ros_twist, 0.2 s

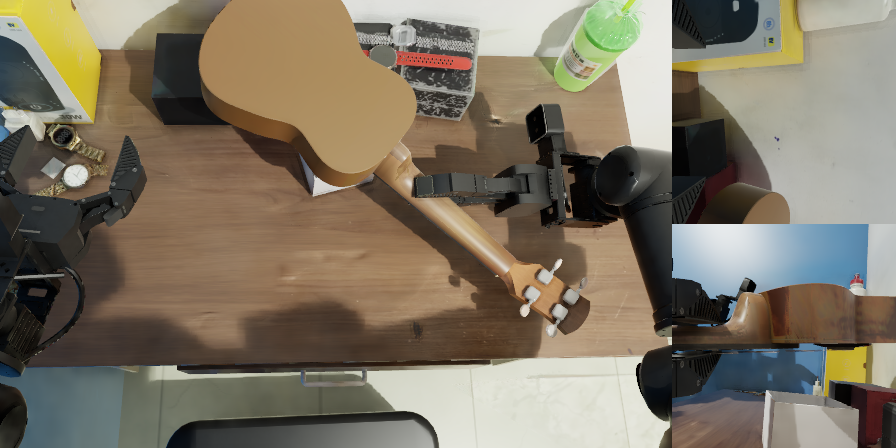R 436 -153 135, -4 99 14, 8 14 -99, 26. L 484 259 225, 96 -11 -27, -11 -99 -1, 108. Camera 158 10 867, 30 -6 -95, -3 -100 6

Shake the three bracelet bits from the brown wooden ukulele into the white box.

right_twist: {linear: {x: 0.032, y: 0.024, z: -0.125}, angular: {x: -0.14, y: 0.14, z: 0.00}}
right_gripper: {position: 0.000}
left_twist: {linear: {x: 0.000, y: 0.000, z: 0.000}, angular: {x: 0.00, y: 0.00, z: 0.00}}
left_gripper: {position: 0.108}
